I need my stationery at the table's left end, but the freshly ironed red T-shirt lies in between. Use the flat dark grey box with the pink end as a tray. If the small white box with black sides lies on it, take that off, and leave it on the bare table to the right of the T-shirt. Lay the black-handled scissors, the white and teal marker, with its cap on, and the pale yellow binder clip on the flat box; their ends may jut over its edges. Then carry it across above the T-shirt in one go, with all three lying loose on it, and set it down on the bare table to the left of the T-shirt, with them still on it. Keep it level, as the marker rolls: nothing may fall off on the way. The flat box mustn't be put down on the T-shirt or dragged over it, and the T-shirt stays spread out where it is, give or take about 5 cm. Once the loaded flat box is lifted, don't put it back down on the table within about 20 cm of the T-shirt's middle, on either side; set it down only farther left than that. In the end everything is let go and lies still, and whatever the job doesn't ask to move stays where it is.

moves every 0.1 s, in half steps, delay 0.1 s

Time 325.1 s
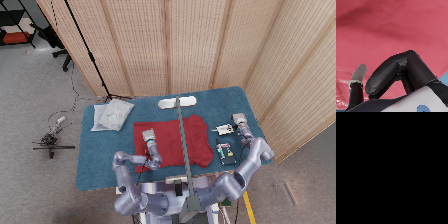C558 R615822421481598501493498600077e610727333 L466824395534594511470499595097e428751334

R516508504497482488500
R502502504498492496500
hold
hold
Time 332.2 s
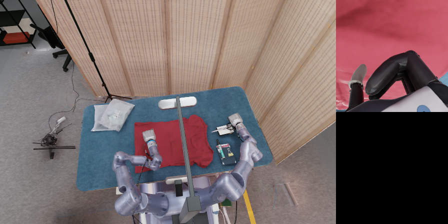C558 R616834425502600501475499597057e603742336 L466824395534594511470499595098e428751334

R500500500500500500493
R500500500500500500495
R500500500500500500495
R500492500500500500507
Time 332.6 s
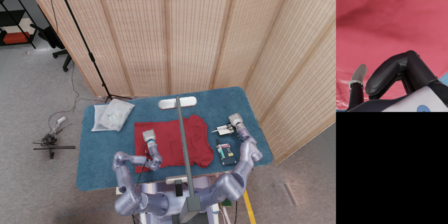C558 R616834425502600502475499597057e603742336 L466824395534594511470499595098e428751334

R500482500
R500466498
R500452498
R500454496
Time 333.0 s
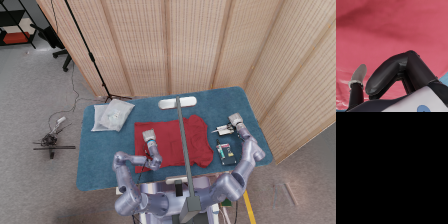C558 R615829424502600501474500597056e605737336 L466824395534594511470499595098e428751334

R501464494
R500482496
R502492500
hold
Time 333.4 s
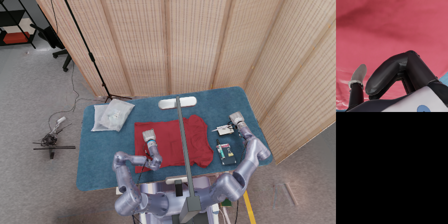C558 R615825423502600501475499597056e608731335 L466824395534594511470499595098e428751334

R500496502
R500496502
R500496502
hold
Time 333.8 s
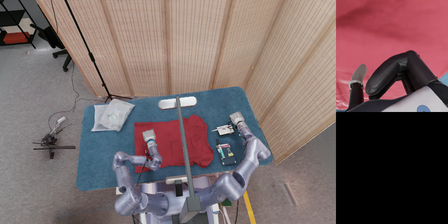C558 R615824423502600501475499597056e608730335 L466824395534594511470499595098e428751334

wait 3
R498500496500504500500
R497500490500508500500
R492500467500524502500
R494500467500522502500
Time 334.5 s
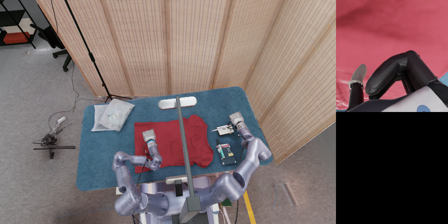C558 R615824420506600502480499598056e608728335 L466824395534594511470499595098e428751334

R487500454499534510500
R486496424500552502500
R473500398501570506500
R476498387502578502500
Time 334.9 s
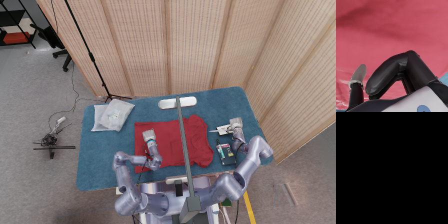C558 R611824406502600501513499599056e606726337 L466824395534594511470499595098e428751334

R477500383500576500500
R472498390500572500500
R470500388498572500500
R468500388500572500500
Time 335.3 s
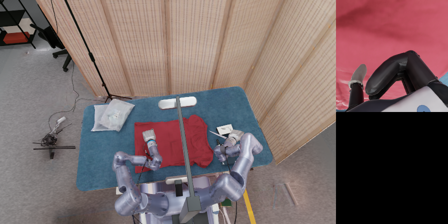C558 R607824383502600500562499578056e598733343 L466824395534594511470499595098e428751334

R468500388500572500500
R470506388498570498500
R470510390498570500500
R472528404496558500500
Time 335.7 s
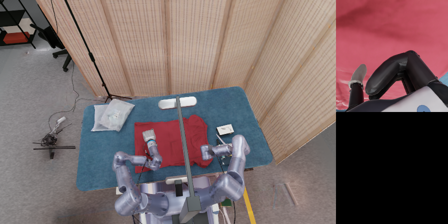C558 R601825361501600500593499538056e589744345 L466824395534594511470499595098e428751334

R481540419498550500500e466538498
R486550446498530500500e470524503
R491548473496514500500
R495534491
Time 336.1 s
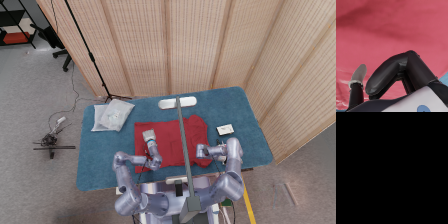C558 R599834349501600498599499514056e583751345 L466824395534594511470499595098e428751334

R498520498
R500508502500498500516e487486513
R500502500500498500516e486480517
R500498502500498500523
